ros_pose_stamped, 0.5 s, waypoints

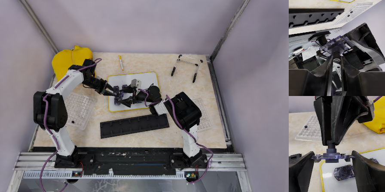R 328 71 144, 10 99 10, 99 -10 -2, 64. L 333 96 160, -7 -75 -66, 76 -47 46, 13. Camera -82 -48 931, 46 -2 -89, 0 -100 2
right_pose: {position: {x: 0.3279, y: 0.0707, z: 0.1435}, orientation: {x: -0.504, y: -0.446, z: -0.544, w: 0.502}}
right_gripper: {position: 0.0643}
left_pose: {position: {x: 0.3328, y: 0.0958, z: 0.1599}, orientation: {x: 0.834, y: 0.367, z: -0.199, w: 0.361}}
left_gripper: {position: 0.0127}

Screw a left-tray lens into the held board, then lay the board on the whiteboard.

right_pose: {position: {x: 0.3257, y: 0.0728, z: 0.1468}, orientation: {x: -0.495, y: -0.451, z: -0.546, w: 0.503}}
right_gripper: {position: 0.0235}
left_pose: {position: {x: 0.3319, y: 0.0866, z: 0.1634}, orientation: {x: 0.904, y: -0.128, z: 0.015, w: 0.407}}
left_gripper: {position: 0.0000}
